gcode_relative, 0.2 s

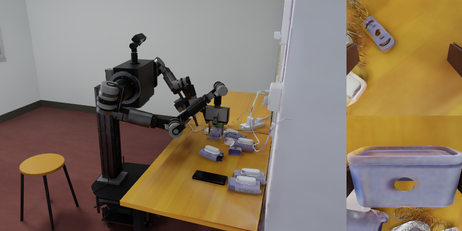R 642 -164 94, 0 0 -100, -99 14 0, 74. L 539 -62 108, 37 -33 -87, -67 -74 0, 74. Base. Camera 786 -1914 839, -22 91 -34, 97 23 0

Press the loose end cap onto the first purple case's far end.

T1 G91 G1 X4.9 Y-2.0 Z2.0 A0.0 B-0.4 C13.9 S32.2
